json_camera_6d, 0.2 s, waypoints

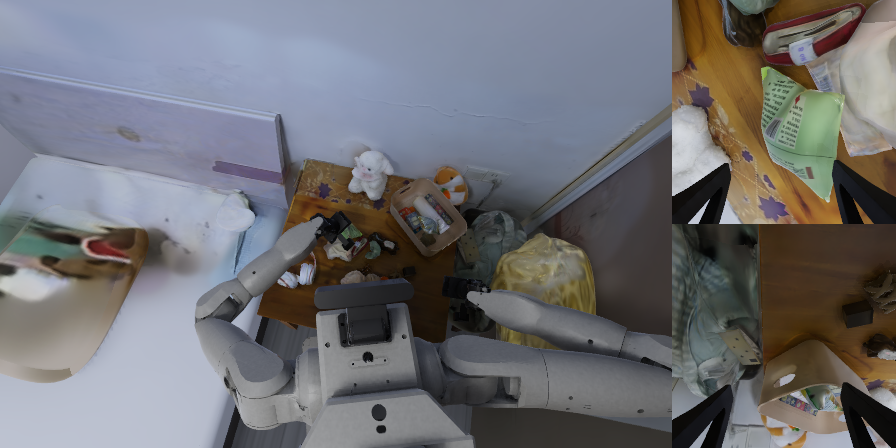R 416 212 1162, 7 5 100, -99 -14 8, 76. L 23 17 1363, 38 6 92, -67 70 23, 71. Camera 1375, -2 -38 -92
{"right": {"position": [0.416, 0.212, 1.162], "rotation": [-0.148, 0.988, -0.036, -0.986, -0.145, 0.079], "gripper": 0.076}, "left": {"position": [0.023, 0.017, 1.363], "rotation": [0.634, 0.712, -0.303, -0.675, 0.700, 0.233], "gripper": 0.071}}

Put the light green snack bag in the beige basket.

{"right": {"position": [0.416, 0.212, 1.162], "rotation": [-0.148, 0.988, -0.036, -0.986, -0.145, 0.078], "gripper": 0.077}, "left": {"position": [0.008, 0.022, 1.366], "rotation": [0.631, 0.711, -0.310, -0.677, 0.700, 0.229], "gripper": 0.072}}
